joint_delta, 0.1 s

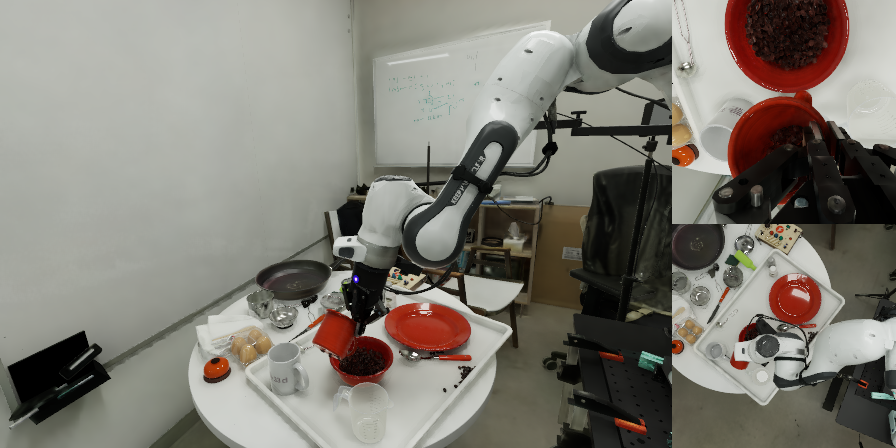R joints -3 30 15 -120 -10 163 -50, 623 154 192, 21 12 -97, -92 35 -16, 10. Camera 316 720 617, 50 -82 -27, -86 -51 -5

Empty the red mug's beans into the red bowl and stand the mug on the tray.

R496505504504504501496490
